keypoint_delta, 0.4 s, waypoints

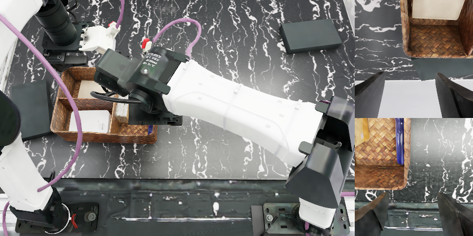R -53 567 221, -3 94 34, 100 2 1, 60. L -293 562 385, -1 100 1, -1 1 -100, 60. Camera 700, -1 93 36, 100 1 0

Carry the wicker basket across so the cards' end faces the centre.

R523482482495500502509500498 L497480467498501496498499508
